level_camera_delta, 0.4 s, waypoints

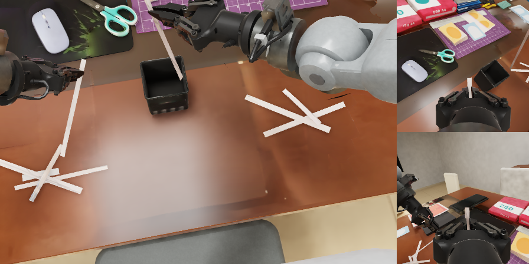R -72 739 438, -85 33 40, 46 12 88, 9. L -220 864 384, 40 82 41, 87 -21 -44, 9. Camera 1061, 0 95 30, 100 0 0

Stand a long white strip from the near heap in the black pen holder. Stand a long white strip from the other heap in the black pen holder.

R485498503501500504491 L505493503502500498491
